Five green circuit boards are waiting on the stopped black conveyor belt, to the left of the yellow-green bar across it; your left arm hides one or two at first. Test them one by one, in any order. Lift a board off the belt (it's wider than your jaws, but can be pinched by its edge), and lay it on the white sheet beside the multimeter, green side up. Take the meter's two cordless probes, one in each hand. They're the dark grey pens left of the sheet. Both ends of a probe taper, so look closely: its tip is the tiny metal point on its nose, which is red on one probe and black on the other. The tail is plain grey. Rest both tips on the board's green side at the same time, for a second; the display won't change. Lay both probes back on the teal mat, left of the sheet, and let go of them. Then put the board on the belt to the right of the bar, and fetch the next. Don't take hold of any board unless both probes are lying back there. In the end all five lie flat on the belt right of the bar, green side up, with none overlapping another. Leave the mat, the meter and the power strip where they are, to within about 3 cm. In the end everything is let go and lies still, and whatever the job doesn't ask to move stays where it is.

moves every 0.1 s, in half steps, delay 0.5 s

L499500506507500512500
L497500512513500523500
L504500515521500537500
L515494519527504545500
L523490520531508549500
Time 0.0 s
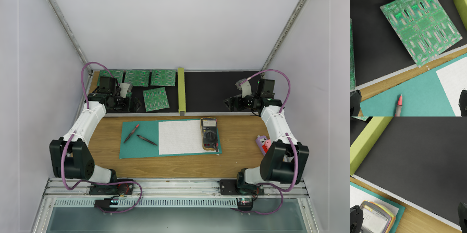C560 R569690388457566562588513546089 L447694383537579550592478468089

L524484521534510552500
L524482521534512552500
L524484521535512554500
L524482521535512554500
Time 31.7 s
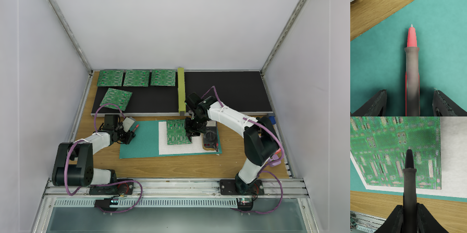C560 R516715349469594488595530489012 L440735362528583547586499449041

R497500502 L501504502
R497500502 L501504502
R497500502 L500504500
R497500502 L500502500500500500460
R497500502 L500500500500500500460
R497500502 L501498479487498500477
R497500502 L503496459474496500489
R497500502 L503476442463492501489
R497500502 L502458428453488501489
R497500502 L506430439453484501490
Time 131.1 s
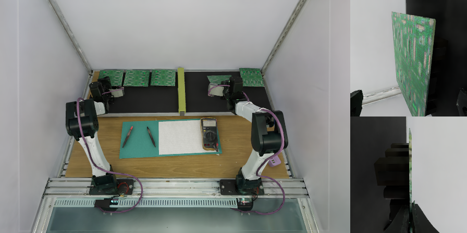C560 R566701424494545589498411545002 L403716433496535594503594465086

R518474565532496498498 L499498511
R505486545532496498498 L499500511
R489490531529496498498 L499504508
R484476525527494499498 L501510504
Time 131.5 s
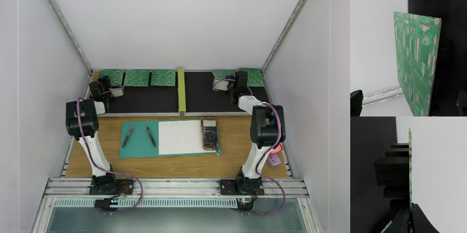C560 R573701433496543590499410543002 L403715434496534594503594466086

R484478518524494499498 L501508504
R486480514522494498498 L501506504
R483490511520494500498 L502504506
R482498509517494499498 L502504506
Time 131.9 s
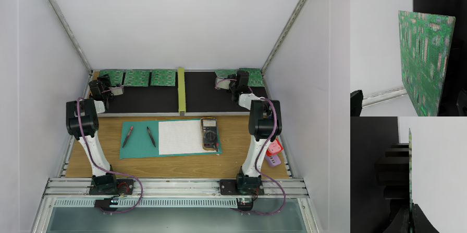C560 R578708439497542591500409542002 L402714435496533594502594467086

R482492506516494498498 L501506504
R484496505513494500498 L502506506
R484502502510496500498 L502504506
R484508502510496500498 L502502506
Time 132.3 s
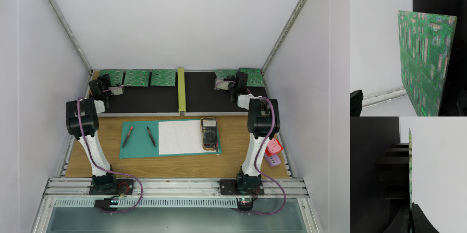C560 R578710441497540592500408540002 L402714436496533594502594467086

R483508501510494500498 L502500506
R487510500507496499498 L502498506
R486510498506496501498 L502494506
R483510498503496500498 L504496505
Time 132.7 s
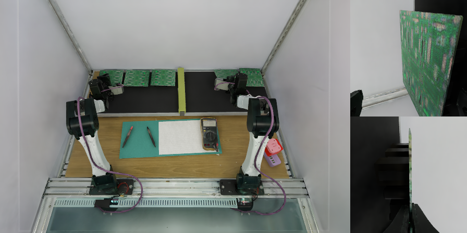C560 R578711441497538593499407538002 L402714436496533594502594467086

R485510497503496500498 L502498503
R486510498503496500498
R486510498503496500498 L504498502
R485510497504494502498 L504496502
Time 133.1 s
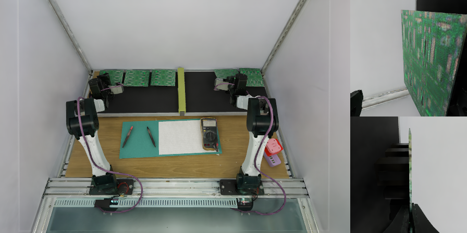C560 R578711442497537593499407536002 L402713437496534594502594467086

R488510497 L502496503
R490508497 L502496503
R490506500 L504496502
R490506500
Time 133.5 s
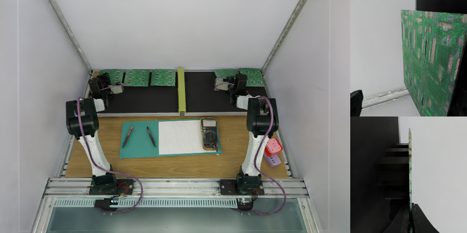C560 R578711442497536593499407536002 L402713437496534594502594466086

R492504499
R490504497
R492504496 L497496500
R493504498 L497496500
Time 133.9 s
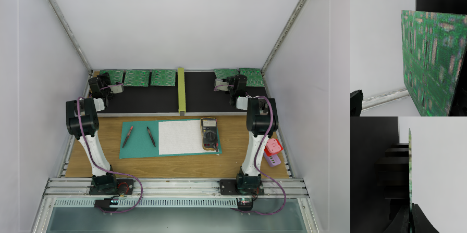C560 R578712442497534594499406534002 L402713438497535594502594465086

R493504498 L497496500
R493504498 L497494500
R493504498 L497496500
R493504498 L497496500
